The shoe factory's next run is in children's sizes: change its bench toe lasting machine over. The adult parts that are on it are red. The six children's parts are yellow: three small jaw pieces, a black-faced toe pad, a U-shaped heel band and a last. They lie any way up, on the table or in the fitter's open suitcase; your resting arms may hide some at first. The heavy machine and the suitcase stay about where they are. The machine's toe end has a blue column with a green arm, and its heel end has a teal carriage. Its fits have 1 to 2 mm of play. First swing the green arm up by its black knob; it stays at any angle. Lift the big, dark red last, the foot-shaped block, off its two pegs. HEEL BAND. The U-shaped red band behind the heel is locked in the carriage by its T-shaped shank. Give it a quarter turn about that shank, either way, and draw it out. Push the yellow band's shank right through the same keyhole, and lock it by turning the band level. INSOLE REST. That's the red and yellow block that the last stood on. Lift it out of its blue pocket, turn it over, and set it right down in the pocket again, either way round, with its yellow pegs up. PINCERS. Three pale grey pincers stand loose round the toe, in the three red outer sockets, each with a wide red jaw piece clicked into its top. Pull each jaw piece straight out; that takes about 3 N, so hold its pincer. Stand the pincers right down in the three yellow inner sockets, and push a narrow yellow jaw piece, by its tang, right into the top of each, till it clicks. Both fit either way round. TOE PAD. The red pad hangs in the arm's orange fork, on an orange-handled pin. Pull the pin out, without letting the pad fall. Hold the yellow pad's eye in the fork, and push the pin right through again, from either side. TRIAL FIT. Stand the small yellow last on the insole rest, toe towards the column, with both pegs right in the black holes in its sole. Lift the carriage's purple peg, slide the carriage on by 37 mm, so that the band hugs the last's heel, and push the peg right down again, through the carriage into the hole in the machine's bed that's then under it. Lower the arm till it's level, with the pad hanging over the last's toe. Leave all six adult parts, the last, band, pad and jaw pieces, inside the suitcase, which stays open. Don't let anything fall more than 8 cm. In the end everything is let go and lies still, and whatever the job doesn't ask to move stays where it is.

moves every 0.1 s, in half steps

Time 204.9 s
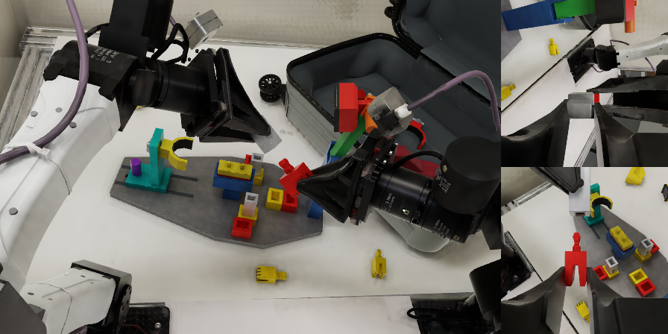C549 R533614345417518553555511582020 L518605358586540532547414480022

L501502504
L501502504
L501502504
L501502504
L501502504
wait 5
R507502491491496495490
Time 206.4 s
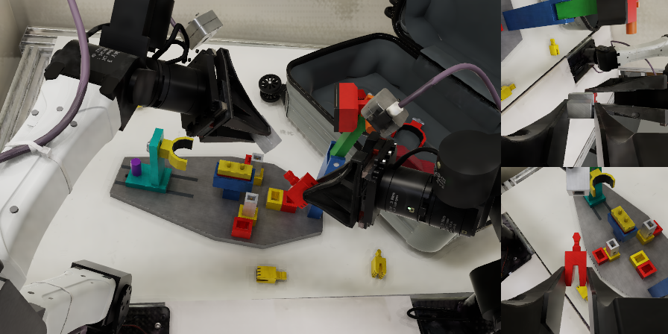C549 R536615343418531549555514583020 L518606358586541532548414481022

R537420491449504497490
R529406524454512500490
R522400547460518501490
R507416582470522500490
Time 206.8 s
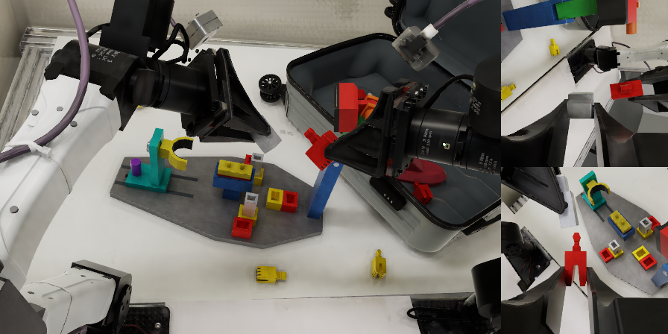C549 R539599351422536551561530573020 L518606358586541532548414481022

R496424605478526499490
R491452628489524491490
R488470639496520486490
R491494644500514482490
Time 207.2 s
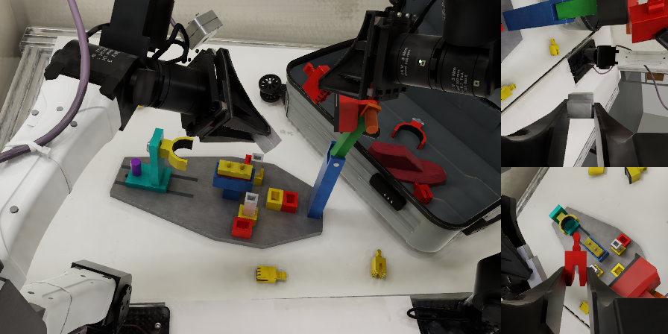C549 R538593374435542563575531558020 L518606358586541532548414481022

R495508644499512480490
R499516643502508482490
R501516643504506485490
R510528638502504486490
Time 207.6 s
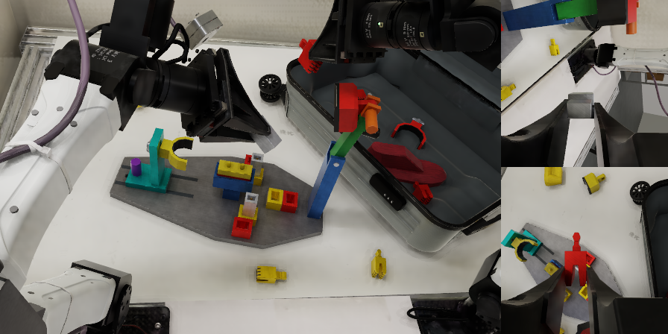C549 R539599396447551568584522550020 L518606358586541532548414481022

R514534637502502486490
R521544632500500486490
R527552628500498484490
R534562619498496484490
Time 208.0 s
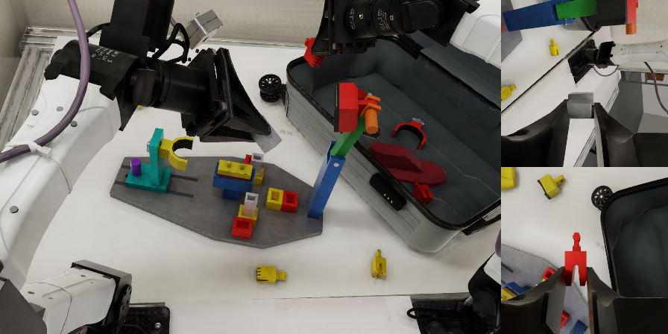C549 R545612419459560568589513543020 L518606358586541532548414481022

R539566614498496484490
R544572605496494484490
R548576601494492487490
R548582588492492487490
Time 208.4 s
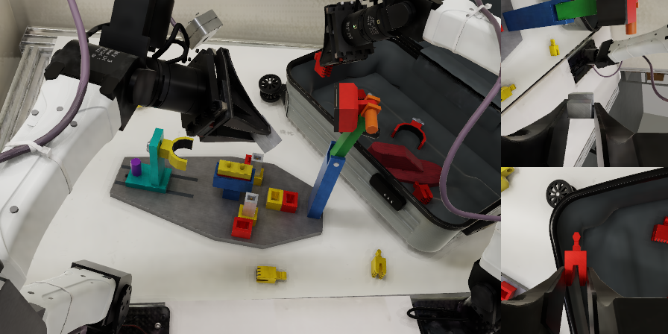C549 R555630435468570564592504540020 L518606358586541532548414481022

R549586580492492489490
R542584559491492491490
R536582542489494495490
R518558528496494501490
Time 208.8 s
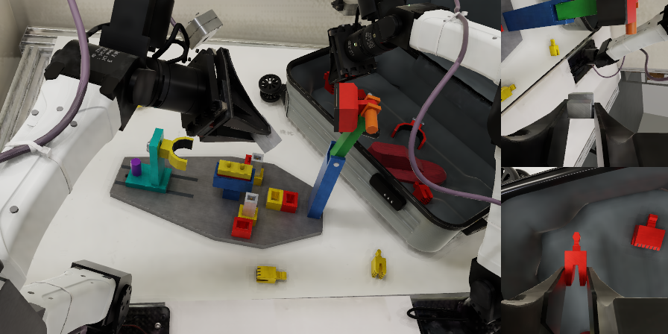C549 R565648445475578558592500539020 L518606358586541532548414481022

R503542520501496504490
R491542511503496506490
R487548508503496506490
R488554504501498506490
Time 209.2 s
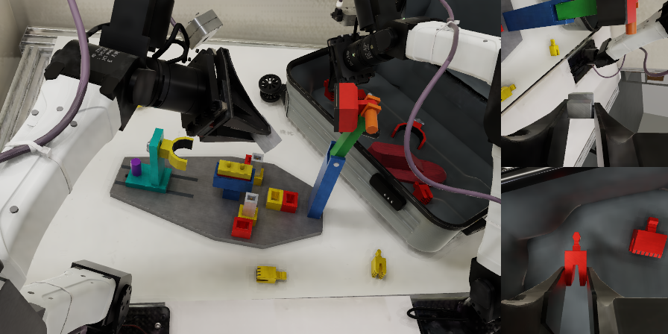C549 R567656447476577559592499539020 L518606358586541532548414481022

R490554499499498504490
R492542497497498504490
R491532495497498504490
R492518497
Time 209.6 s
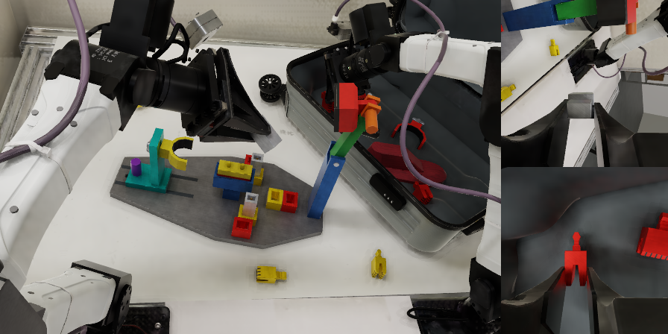C549 R568663446476578558592499539020 L518606358586541532548414481022

R492510497
R492506499
R492504497
R491506495
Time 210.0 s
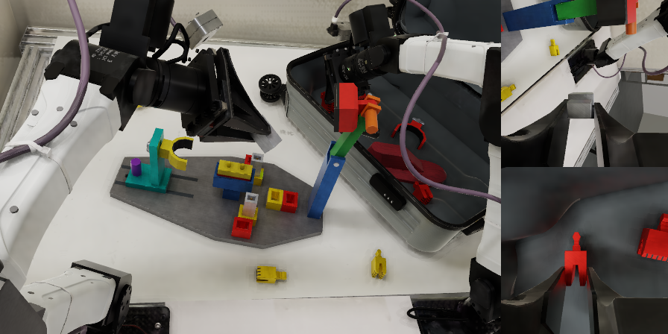C549 R567664446476578558592499539020 L518606358586541532548414481022

R491506495
R494504497
R496502497
hold
